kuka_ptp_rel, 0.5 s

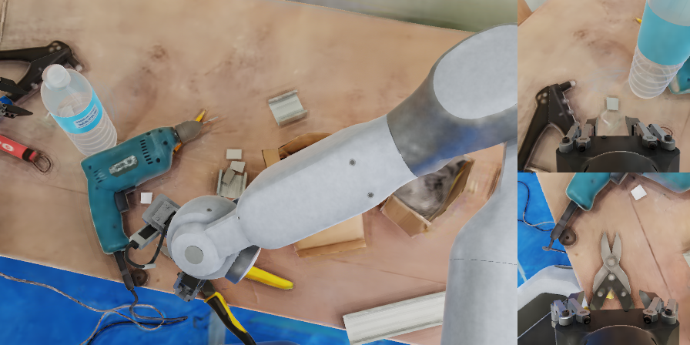R joints -143 -77 87 117 143 -29 45, 285 38 40, 7 10 -99, 79 -61 -1, 81. L joints 6 -41 17 -53 -5 8 81, 591 331 78, 12 -52 -85, -97 -23 1, 41. Camera 117 -39 992, 32 -3 -95, -8 -100 0

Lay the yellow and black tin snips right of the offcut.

R: PTP_REL {A1 -3.26, A2 -1.00, A3 -1.99, A4 -2.26, A5 -3.58, A6 1.21, A7 -1.17}
R: GRIP(81.5)
L: PTP_REL {A1 -0.41, A2 -1.74, A3 5.71, A4 0.12, A5 -1.38, A6 -0.13, A7 -4.32}
L: GRIP(40.1)
